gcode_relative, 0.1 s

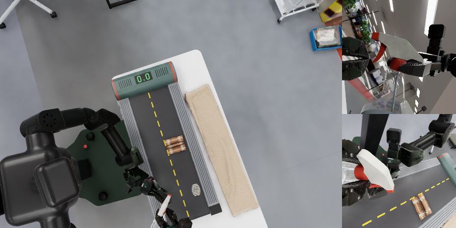R 382 -267 287, -26 60 -76, 88 -17 -44, 29. L 427 -251 235, 65 -68 33, -56 -73 -39, 0. Camera 490 21 1477, 4 12 -99, 97 -25 1

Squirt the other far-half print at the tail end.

T1 G91 G1 X0.7 Y1.6 Z-0.3 A-0.1 B0.1 C0.3 S0.5
T2 G91 G1 X0.5 Y1.0 Z0.5
